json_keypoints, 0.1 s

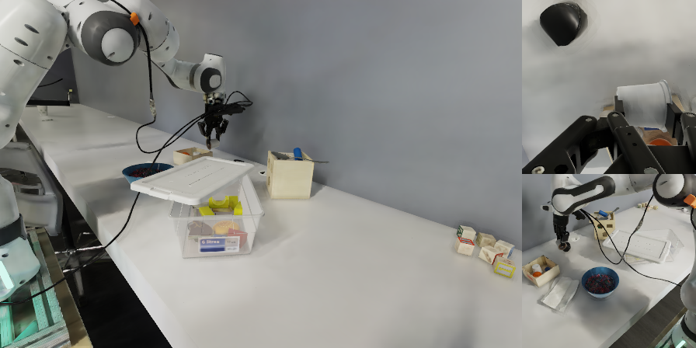R 704 174 138, 9 17 -98, -99 8 -8, 39. Camera 60 -749 367, 68 66 -32, 71 -71 6
{"arm": {"points": [693.0, 153.7, 255.5, 733.5, 171.7, 140.1, 674.6, 176.7, 135.4]}}

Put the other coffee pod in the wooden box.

{"arm": {"points": [704.5, 195.3, 251.7, 725.8, 212.9, 134.5, 705.9, 213.8, 132.7]}}
